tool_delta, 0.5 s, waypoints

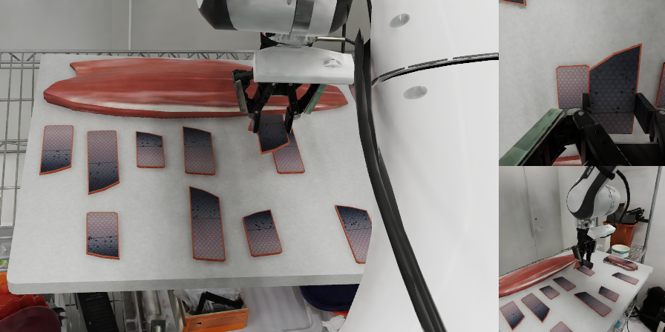R 114 630 847, 1 100 2, -99 1 -13, 47. Camera 744, 8 64 76, 99 -13 0

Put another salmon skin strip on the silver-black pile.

R545294480499502503460
